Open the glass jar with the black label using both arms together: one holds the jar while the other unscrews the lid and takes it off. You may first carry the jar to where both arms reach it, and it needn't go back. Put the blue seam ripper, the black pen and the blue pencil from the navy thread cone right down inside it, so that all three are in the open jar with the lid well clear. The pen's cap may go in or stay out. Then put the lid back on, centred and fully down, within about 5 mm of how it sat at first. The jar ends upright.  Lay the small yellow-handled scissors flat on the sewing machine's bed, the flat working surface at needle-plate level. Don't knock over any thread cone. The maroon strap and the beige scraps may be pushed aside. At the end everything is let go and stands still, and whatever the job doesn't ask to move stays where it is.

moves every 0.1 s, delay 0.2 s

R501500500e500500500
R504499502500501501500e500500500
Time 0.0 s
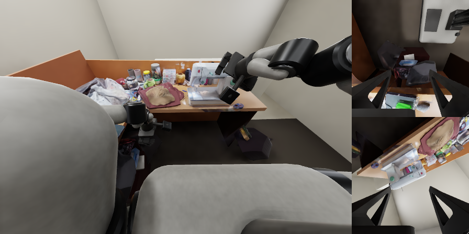C546 R551543347497563578412461527089e621539254 L467614322498600502503502400089e416526266

R507497504500503502500e501499500
R510496507499504503500e501499500
R513494509499505504500e501498500
R517493511499506505500e501498499
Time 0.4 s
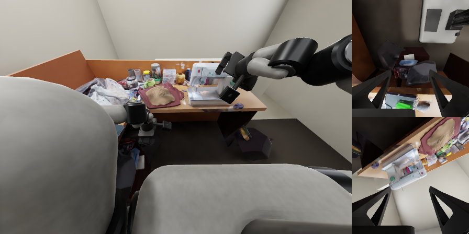C546 R551544347497563578412461528089e621539254 L467614322498600502503502400089e416526266

R519491511499507506500e502498499
R522488512499509508500e502497499
R524489513499509508500e502497499
R525487513499509509500e502497499
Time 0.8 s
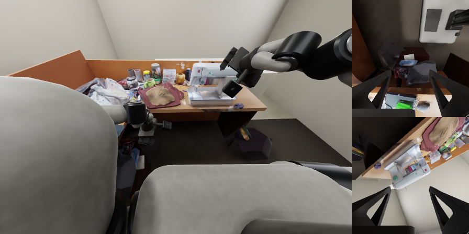C546 R557542352499565576417457536089e622538255 L467614322498600502503502400089e416526266

R526486513499510510500e502497499
R527485513499510511500e502497500
R527485513499510512500e503497500
R528485513499511513500e503497501
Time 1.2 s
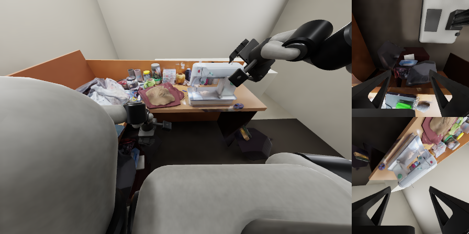C546 R567538358501567575428449547089e622536255 L467614322498600502503502400089e416526266

R526484512499510513500e503497501
R524485511499509514500e502497502
R522487510498509515500e503497503
R520488510498509516500e502497504
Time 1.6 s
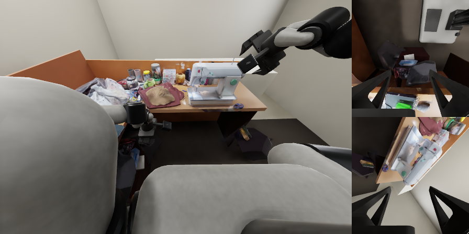C546 R577534363500569572444440558089e623534256 L467614322498600502503502400089e416526266

R517487510498508516500e502497505
R513487509498507516500e502498507
R507487508498507516500e501498508
R502484507498506515500e499496509
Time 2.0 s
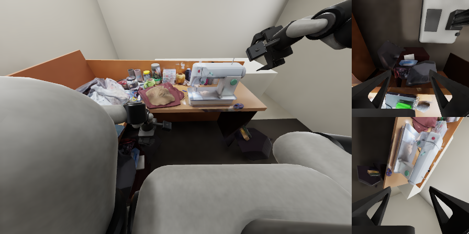C546 R585533368494573568465435567089e624532258 L467614322498600502503502400089e416526266

R498489507496504514500e499495509
R494494506495503515500e498495510
R488495505495502514500e497494510
R482496504494501513500e496492511
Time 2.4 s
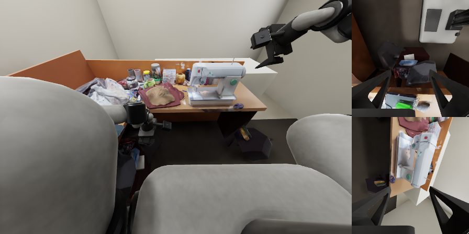C546 R585531371484576563484435574089e623530261 L467614322498600502503502400089e416526266

R477498503493501512500e495491512
R473498501492500511500e494490512
R468499498492499510500e493489512
R466501496491498508500e492488511
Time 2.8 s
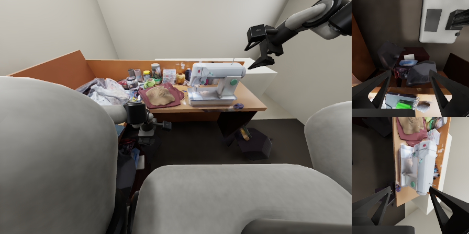C546 R578533372472579555496442581089e622527265 L467614322498600502503502400089e416526266

R464504493491497506500e491487511
R464505491491497504500e490485510
R464506488490497503500e489484510
R465508486490498501500e489484509
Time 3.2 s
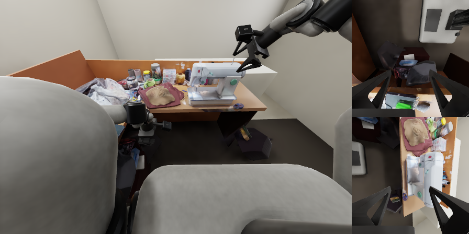C546 R566537370464583543499454589089e618522269 L467614322498600502503502400089e416526266

R467510484490498499500e488483508
R469512482490497498500e487482507
R474513481491498496500e487482505
R478514480491499495500e487482504
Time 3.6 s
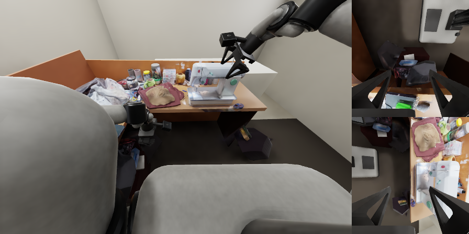C546 R553544363464589529497468595089e614515272 L467614322498600502503502400089e416526266

R481515479491499494500e487482503
R486515480492500493500e487483502
R490515480493500492500e487483501
R494515481493501492500e487484500
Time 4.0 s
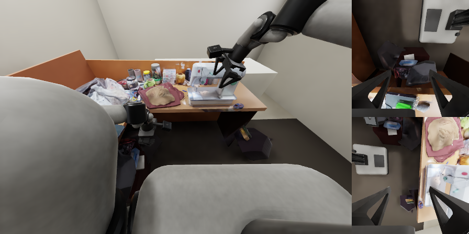C546 R546552355471594517494481598089e609508272 L467614322498600502503502400089e416526266

R497514482494502492500e488485499
R500512483495502492500e488486498
R502511485495502492500e489487498
R505510487496502492500e490489498
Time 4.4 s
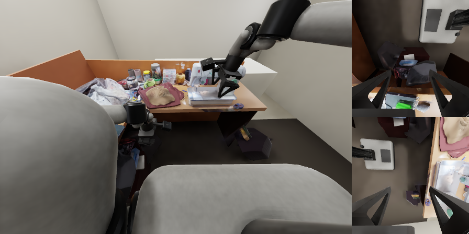C546 R546559347483598508495491599089e605502272 L467614322498600502503502400089e416526266

R505509488496502493500e491490498
R505508489496502494500e492491498
R505506491497502495500e493493498
R504505492498501496500e495494498
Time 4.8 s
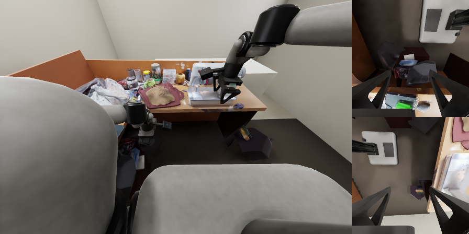C546 R548563342494600503497496600089e601498270 L467614322498600502503502400089e416526266

R503504494498501497500e496496499
R501503496e497498501
R499501498e498499501
R499501498
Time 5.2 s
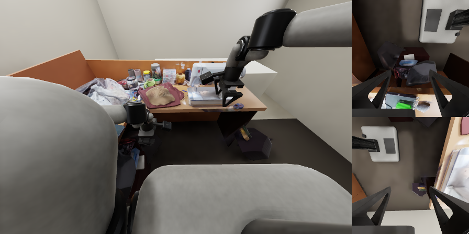C546 R550565340499600502498498600089e600496269 L467614322498600502503502400089e416526266

R499502499
R499502499
R499502498
R499501498
hold
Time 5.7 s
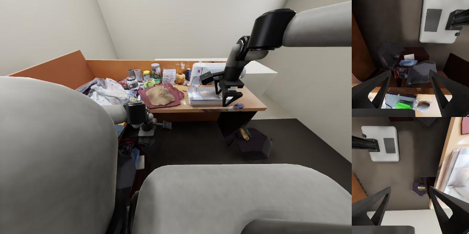C546 R550565340500600501499499600089e600496269 L467614322498600502503502400089e416526266

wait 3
R500493500e499493501 L500493500e500493500
R500486500e499486501 L500486500e500486500
R499481502e501481502 L499481501e500482501
R499479501e501477503 L500479500e499479501
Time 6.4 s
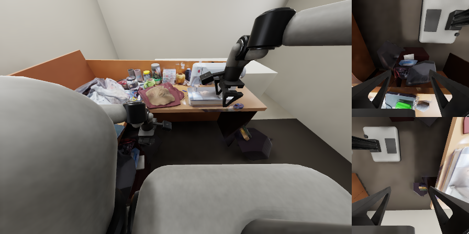C546 R551564339500600500500500600089e599495269 L467612321498600502504502400089e416524266

R500478501e501477502 L499477501e500477501
R499477502e501477503 L499478501e499478501
R499477501e501476503 L500479499e499478501
R500477502e501476502 L500478500e499477501
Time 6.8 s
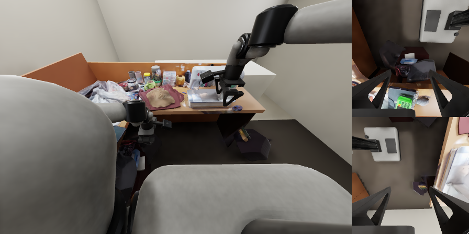C546 R549567341500600500500500600089e598498271 L466615324497600502503502400089e414527268

R499477502e501476503 L500478501e499478501
R499478501e502475504 L499479499e499478501
R499477501e502476503 L499477500e499477500
R500477502e501477502 L500476501e500477500
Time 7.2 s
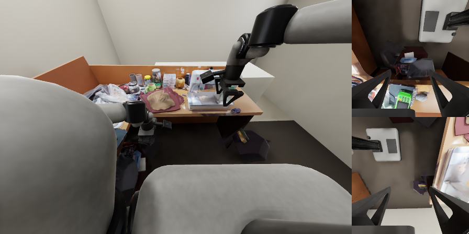C546 R551564339500600500500500600089e599495269 L468612322498600502503502400089e416524267

R500477503e501477502 L500478501e499478501
R500476502e501476502 L499479499e499478501
R500476503e501476502 L499477500e499477500
R500477503e501477502 L500478500e499478501
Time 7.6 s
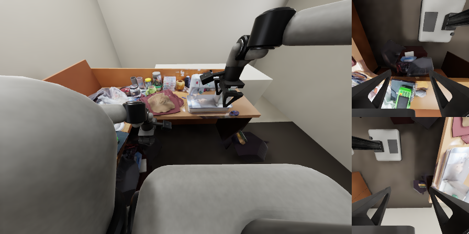C546 R549564339500600499499501600089e598495269 L466612321498600502504502400089e414524266

R499477502e502476503 L500479499e499478501
R499477502e501476502 L500477500e500477501
R499477502e501476503 L500478501e499478501
R499477501e502475503 L500479499e499478502
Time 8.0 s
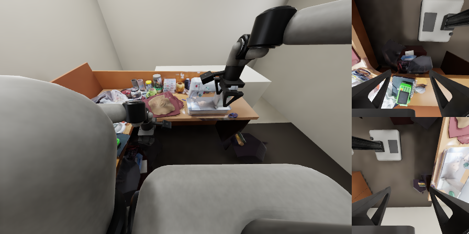C546 R552563340500600500500500600089e600493270 L468610323497600502503502400089e417523267

R499482502e502481503 L500483500e499483501
R500489502e501489502 L500489501e500489501
R501494504e501495501 L500495500e500496500
R501496504e501497501 L500498500e500498500
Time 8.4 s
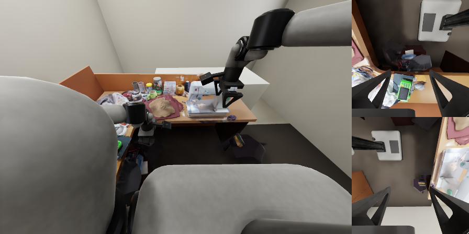C545 R550565340500600499499501600089e599496271 L467613322497600502504502400089e416525267

R501497503e501498501 Le500498501
R500498503e501498501 Le500499501
R501497503
R500497503
R500498502
R500498501
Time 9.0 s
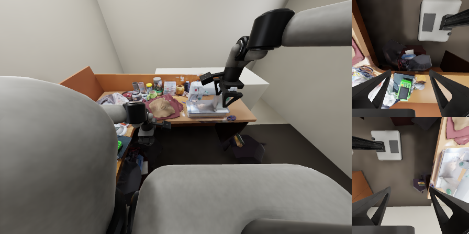C545 R550566340500600499499501600089e599496271 L467613322497600502504502400089e416526267

R500498501
R500498501
R500498501
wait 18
B505500501
B510500500
B515500500
B518499500
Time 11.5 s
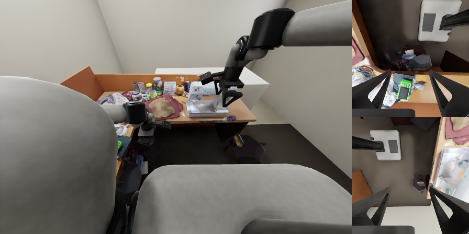C545 R550565341500600500499500600089e599496272 L467613323497600502504502400089e416526267

B519499500
B519499500
B519499499
B519499499
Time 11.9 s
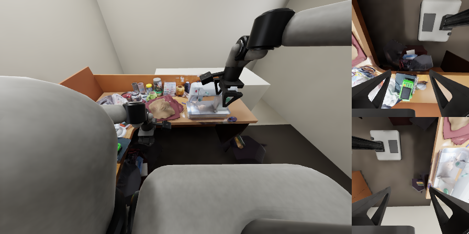C546 R549568340500600500499500600089e598498270 L466616322497600502504502400089e415528266

B519499499
B519499500
B519499500
B519499499
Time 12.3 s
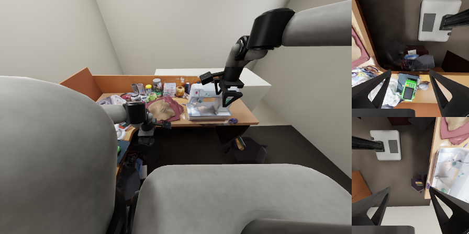C546 R549567339500600500499500600089e598497269 L466615321497600502504502400089e415527265

B519499499
B518499499
B518498499
B518498500
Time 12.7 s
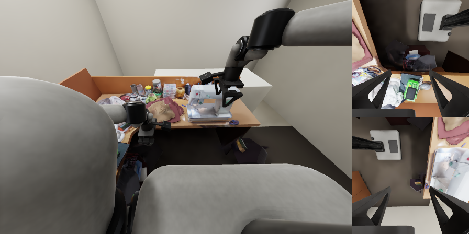C546 R550564341500600500499500600089e599494271 L467612323497600502504502400089e415524268

B519498500
B519499499
B519499499
B519499499
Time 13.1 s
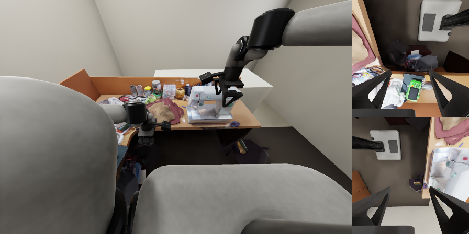C545 R548564341500600500500500600089e597495271 L465613323497600502503502400089e413525268

B519499500
B519499500
B519498499
B519498499
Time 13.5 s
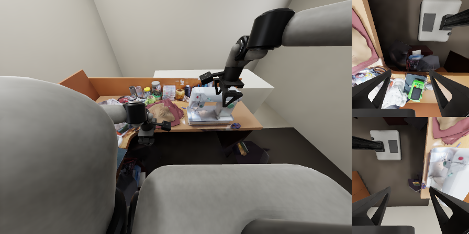C546 R548567337500600500499500600089e597497268 L464615319497600502504502400089e413527263

B519498499
B519499499
B518499500
B518499500
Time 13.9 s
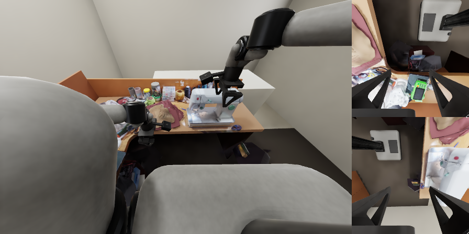C546 R550567339500600500499500600089e599497269 L467615321497600502504502400089e416527265

B518499499
B519499499
B519499499
B519498500
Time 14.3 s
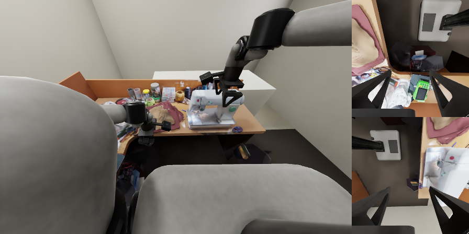C545 R552565341500600500500500600089e600495271 L468613324497600502503502400089e416525269

B519498500
B519498499
B519499499
B519499499
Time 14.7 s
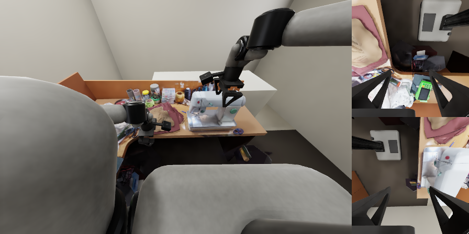C546 R551565339500600500499500600089e599495269 L467613321497600502504502400089e416525266

B519499499
B519499500
B518499500
B518498499
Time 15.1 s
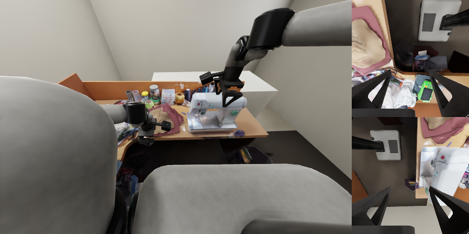C545 R550566341500600500499500600089e600497271 L467614323497600502504502400089e416527267

B518498499
B519498499
B519499500
B519499500
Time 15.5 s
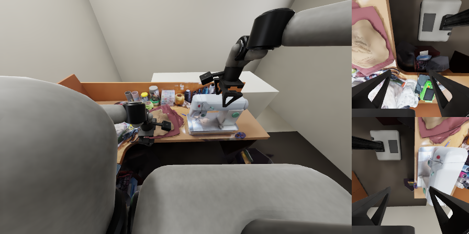C545 R553562340500600500499500600089e602492270 L470610322497600502504502400089e419522267

B519499499
B519499499
B519499499
B519499499
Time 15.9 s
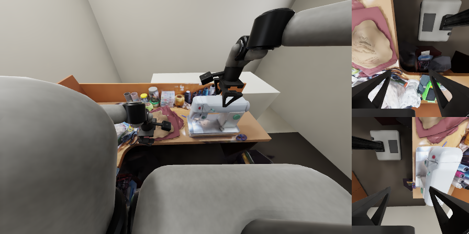C546 R548564344500600500500500600089e597495274 L465612326497600502503502400089e413524271

B519498499
L500498500 B518498500
B518498500
B518499499
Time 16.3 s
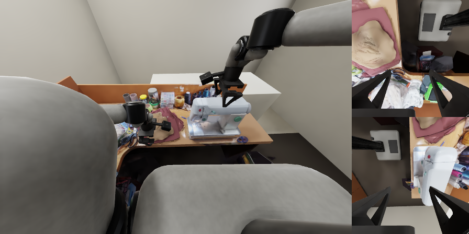C546 R549566340500600500500500600089e597496270 L466614323497600502503502400089e414526268

B519499499
B519499499
B519499500
B519499500
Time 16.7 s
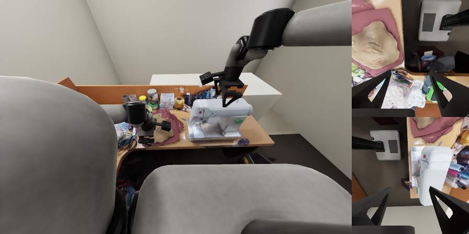C546 R548564339500600500498500600089e597494270 L465612321497600502505502400089e414524265

B519498499
B519498499
B519498499
B519499499
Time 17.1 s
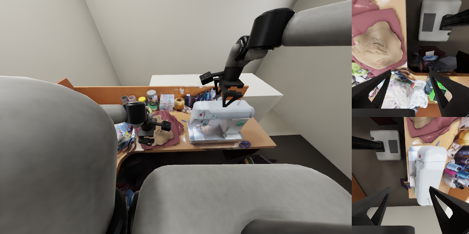C546 R549566340500600500499500600089e598497270 L466615321497600502504502400089e414527266

B519499500
B519499500
B519499499
B518499499
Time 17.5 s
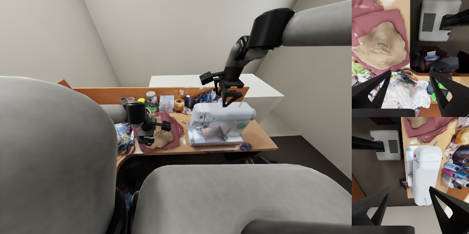C546 R549564340500600500499500600089e598495270 L466613322497600502504502400089e414525266

B518498500
B518498500
B519498499
B519499499
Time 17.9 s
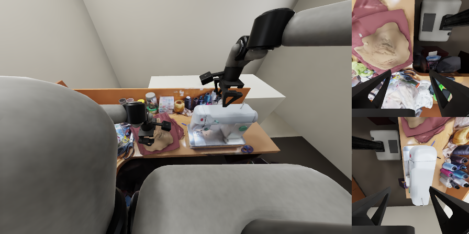C546 R549566342500600500499500600089e598497273 L466614324497600502504502400089e415527269

B519499499
B519499499
B519499500
B519499500
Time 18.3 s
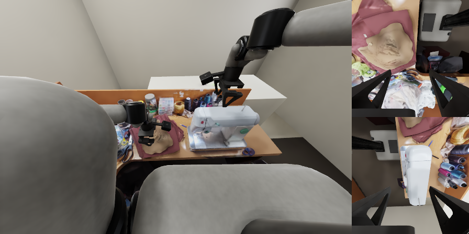C546 R549566340500600500498500600089e598496271 L466614322497600502505502400089e415526266

B519498499
B519498499
B519498499
B519499499
